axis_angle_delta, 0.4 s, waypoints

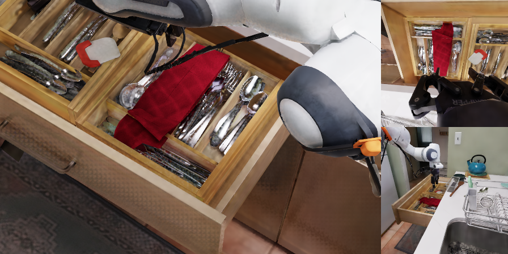R 689 110 -2, -7 -6 -100, 87 48 -9, 89. Camera -60 448 1027, 45 -25 -86, -49 -87 0

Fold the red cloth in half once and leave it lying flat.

position: 0.3 0.0 -0.4; rotation: -0.71 0.61 -0.36 1.0; gripper: 8.8
